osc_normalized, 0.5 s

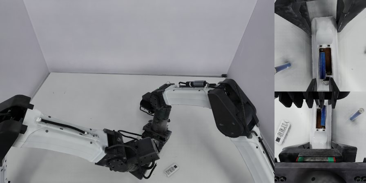R 241 -66 15, -42 19 -89, 50 86 -5, 50. L 163 -10 50, 44 -25 -86, -55 -83 -4, 17. Camera -165 1 671, 76 0 -66, 1 -100 2

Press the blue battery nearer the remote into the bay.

[0.000, 0.000, 0.000, 0.000, 0.000, 0.000, 0.16, 0.001, -0.004, 0.004, -0.004, -0.003, 0.001, 0.64]
